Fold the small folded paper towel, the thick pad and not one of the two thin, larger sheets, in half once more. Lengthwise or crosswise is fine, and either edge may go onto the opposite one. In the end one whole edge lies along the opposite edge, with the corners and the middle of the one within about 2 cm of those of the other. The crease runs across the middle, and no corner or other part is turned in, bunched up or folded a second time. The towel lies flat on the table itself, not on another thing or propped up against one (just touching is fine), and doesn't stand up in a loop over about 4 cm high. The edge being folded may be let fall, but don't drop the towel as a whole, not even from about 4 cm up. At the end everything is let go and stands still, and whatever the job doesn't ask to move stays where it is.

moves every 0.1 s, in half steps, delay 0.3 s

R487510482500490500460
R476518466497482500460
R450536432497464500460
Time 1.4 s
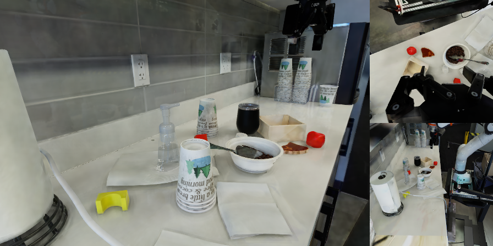C518 R573502380505599509412509453088e641437278

R431550407496450501460
R416562387495440504465
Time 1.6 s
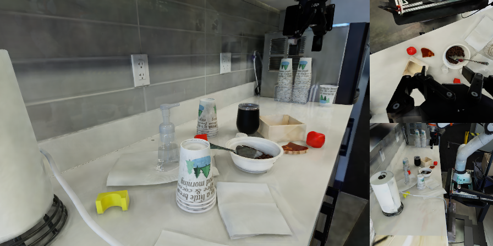C518 R573503379505599509413509451076e641437278

R413570383495434504474
R414578384494432505483
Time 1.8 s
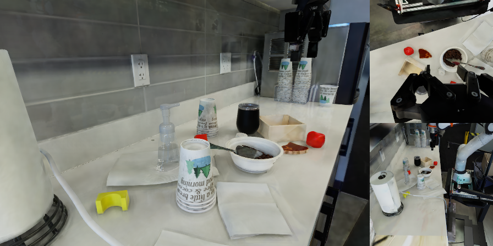C518 R568506373506600507419509442058e643437279

R416584387494434505492
R418592392494440505500
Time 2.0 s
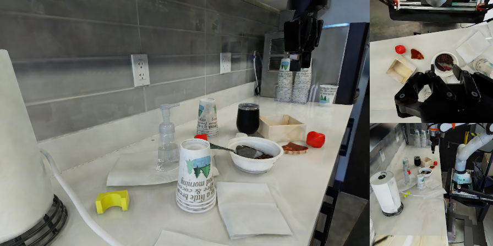C518 R562511364505600506429508430040e647438280

R420598395495446504500
R421606399494448502500
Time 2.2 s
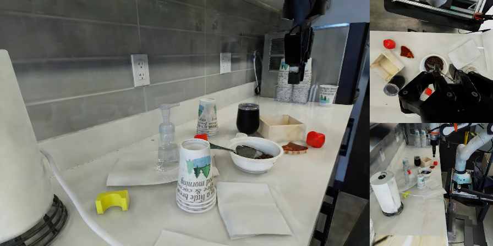C518 R556517356503600505442506419032e650438282

R421612402493450501500
R421616405492452499500
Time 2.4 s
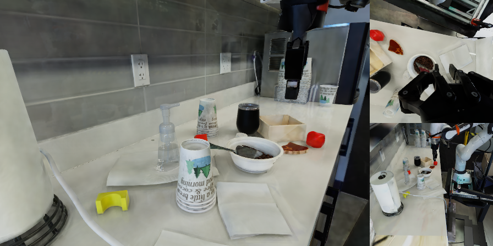C518 R551522350502600505451505413032e651438285

R422618406492454499500
R428612416492458499500
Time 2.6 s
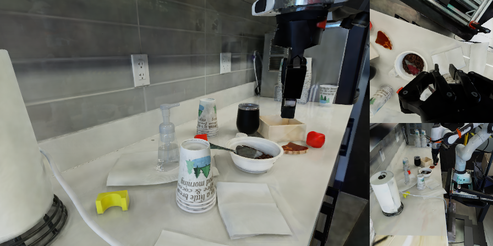C518 R545531340500600505466505406032e650436289

R435602424492464499500
R448582439492472499500
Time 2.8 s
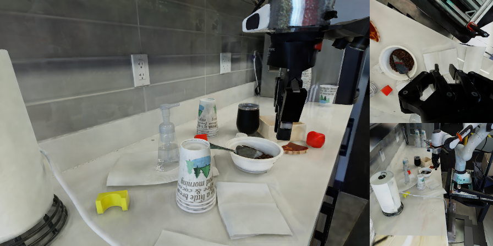C518 R540539333499600504477504403032e646432294

R457564453492478499500
R468538469494486500500
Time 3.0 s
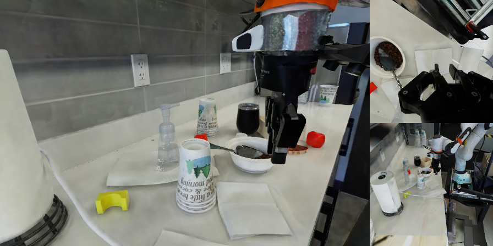C518 R536547328499600503486503401032e639429298

R475518480494492500500
R478504487496494501500
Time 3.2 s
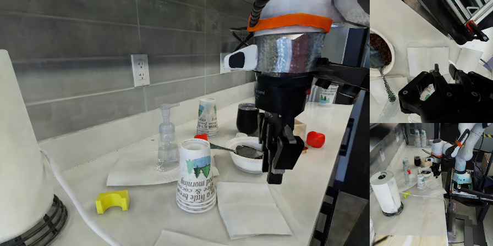C518 R534551325500600503490503400032e635427300

R480498489496496501500
R481498490497496503500
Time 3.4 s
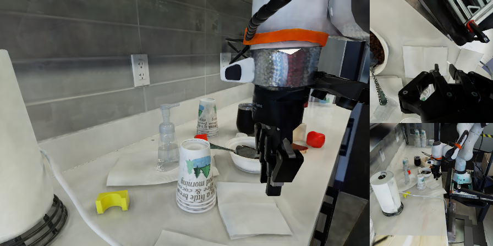C518 R533555323501600502494502400032e631426302

R484498490
R485500492
